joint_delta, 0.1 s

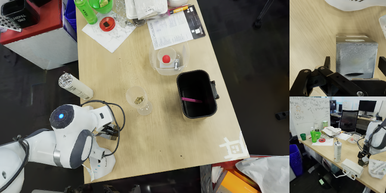R joints 8 26 -3 -142 11 167 10, 464 21 63, 0 1 -100, 29 96 1, 86. Camera 386 -284 825, 29 17 -94, 3 -99 -17

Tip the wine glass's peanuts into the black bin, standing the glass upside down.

R511450484485484457513499
